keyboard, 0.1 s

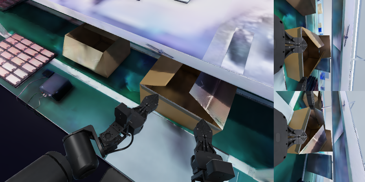R 249 530 187, 21 19 96, 98 0 -21, 0. L 76 510 289, 63 17 75, 77 0 -64, 0. Camera 758, 0 84 54, 100 0 0

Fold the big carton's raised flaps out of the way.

R> a2 r1 w1 L> d1 r1
